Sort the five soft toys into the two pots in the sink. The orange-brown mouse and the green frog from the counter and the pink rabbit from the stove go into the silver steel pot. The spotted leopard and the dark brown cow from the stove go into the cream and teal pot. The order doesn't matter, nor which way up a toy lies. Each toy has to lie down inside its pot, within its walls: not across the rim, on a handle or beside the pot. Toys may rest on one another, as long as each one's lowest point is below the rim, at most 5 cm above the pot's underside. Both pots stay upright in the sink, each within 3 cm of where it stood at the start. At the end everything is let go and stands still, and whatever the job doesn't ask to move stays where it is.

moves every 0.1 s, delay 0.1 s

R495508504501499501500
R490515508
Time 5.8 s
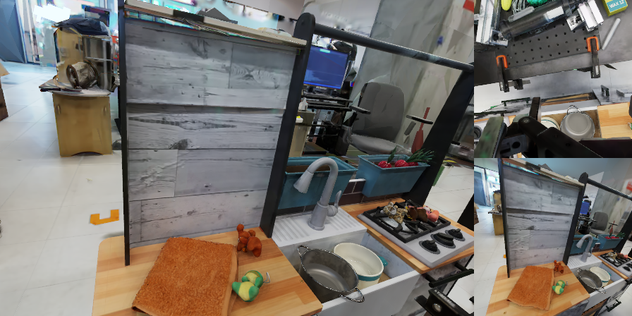C522 R576497310524594477405518474090e626387239

R480532517504496503500
R472546524506493504500
R465559531509490505500
R461567534510488505500
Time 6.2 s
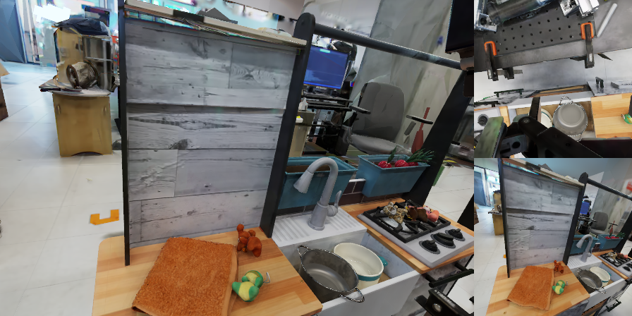C522 R571505315521596482405515471090e624388244

R459570535512487507500
R457571536513486508500
R457570536514486509500
R456570535515485509500
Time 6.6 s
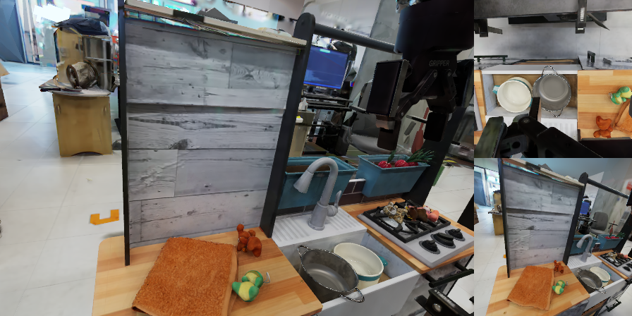C522 R557528328514599499410512458090e615393260

R456569535515485510500
R456569537515485510500
R455569539514486510500
R455570541514486509500
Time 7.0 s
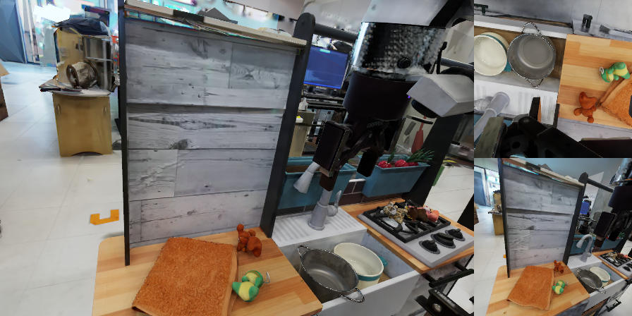C522 R545547337502599516417511446090e606404274

R455572542513487508500
R455573542512488508500
R458571540511490506500
R462569539510491505500
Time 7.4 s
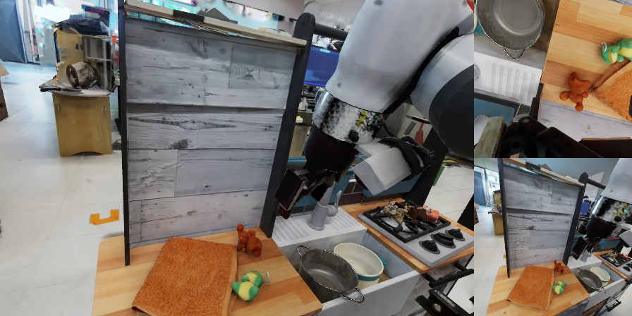C522 R534568347491596527423510437090e594419284

R470556532507494503500
R477545527505496502500
R485526520503498502500
R490512515503499502500
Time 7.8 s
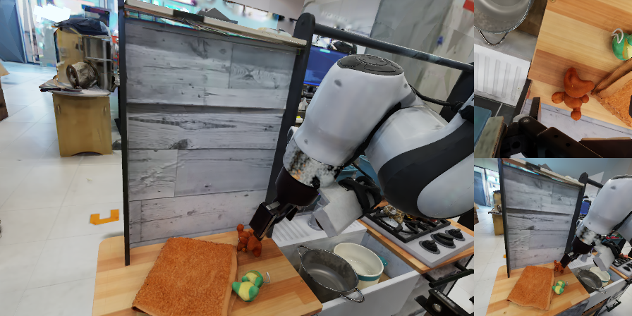C522 R528582353488595530426512434090e584434288

R494502510
R496498507
R498497504
R498498503
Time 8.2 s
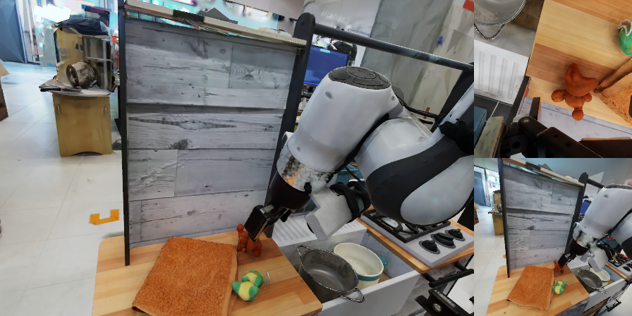C522 R527584355487594531426512434090e583437289

R499499502
hold
hold
hold
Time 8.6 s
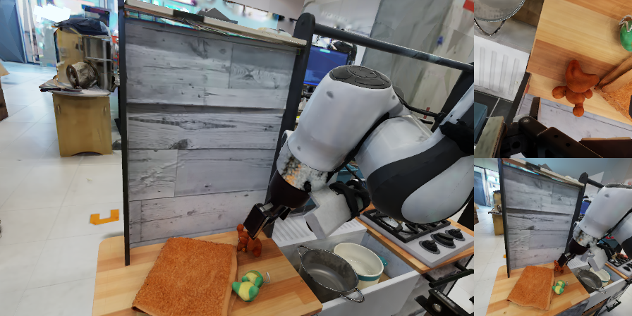C522 R526584356487594532426512434090e583438289

hold
hold
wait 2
R500509504498506506476
R500518508496511513476
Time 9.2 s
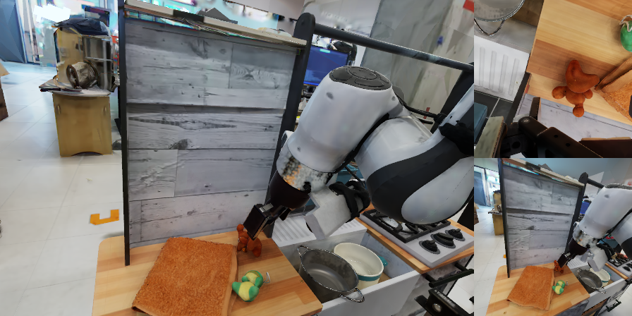C522 R526584356486594532426512434089e582439289

R497532512494517520480
R495543517493522525490
R492545517494517519500
R489542516497511512500
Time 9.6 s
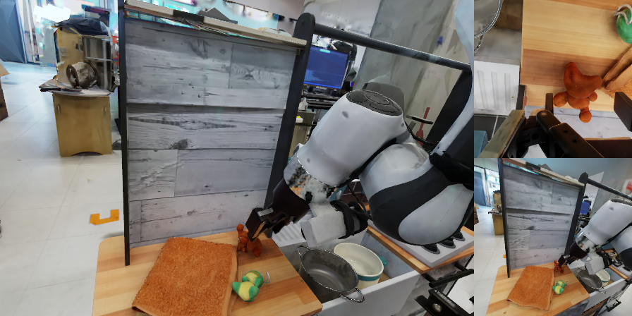C522 R526591358474592530416494446066e583446293

R486533514499506506500
R483523512499503504500
R486513509499502503500
R491506507499502502500
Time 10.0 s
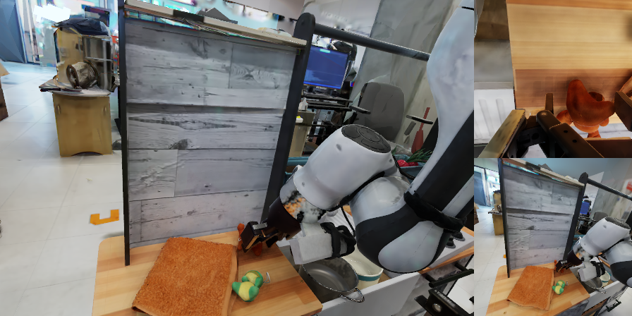C522 R523602361469590530414487451066e583458296

R497503507
R499501505
R500500503
hold
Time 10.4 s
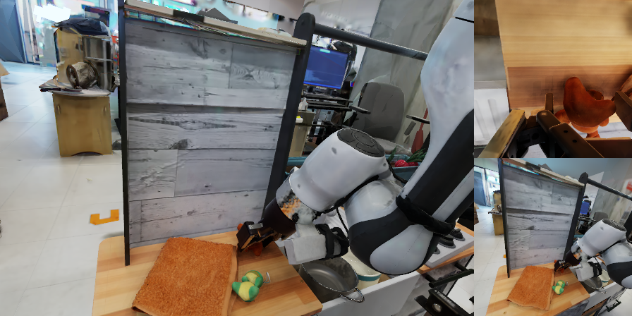C522 R522603362468590531414486451066e584460297

hold
hold
hold
hold
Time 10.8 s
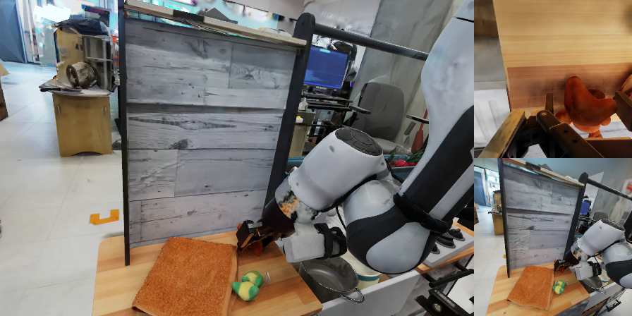C522 R522603363469590530413486453066e585461298

hold
hold
R500499499500500500460
R500499499500500500460
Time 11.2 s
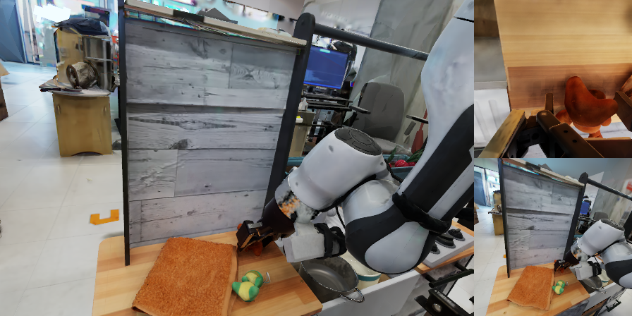C522 R522603363469590530413486452064e585461298

R500499499500500500460
R500499499500500500460
R501499499500500500460
R501499499500500500467
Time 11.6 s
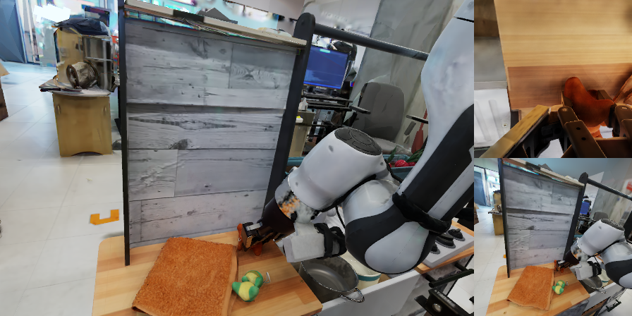C522 R522603363469590530413486452034e585460298

R501499499500500500467
R501499499500500500467
R503490496
R506482493
R519467487499501499490
R531454482497501499490
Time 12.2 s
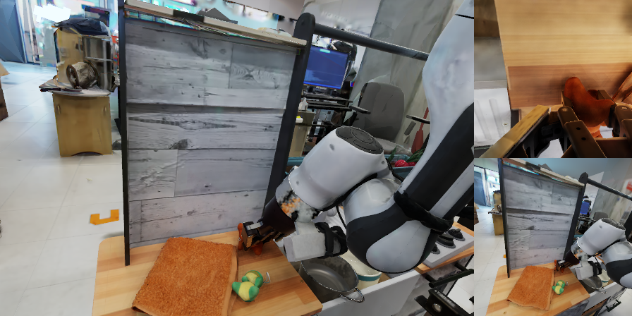C522 R523602362469590530413486452034e585458298

R554455478494502498490
R572460475492503497490
R586473474489503496490
R591484473487503497490
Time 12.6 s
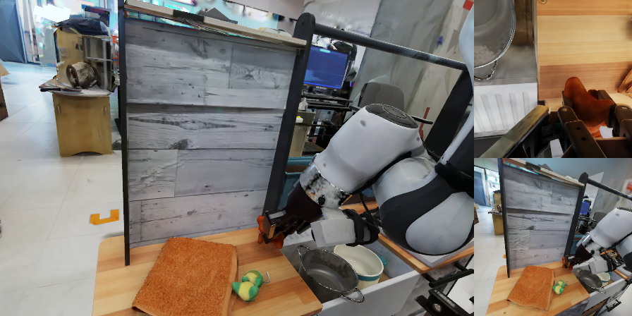C522 R536592359472592527411486456034e591446299

R588496474487502497490
R584504478488502497490
R562517484490501498490
R541526489493501498490
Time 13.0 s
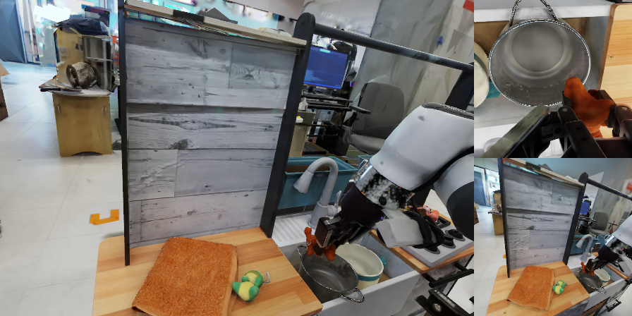C522 R563593353477596516409484461034e610439306

R514539495495500499490e513532514
R494552500
R485552504
R483549509
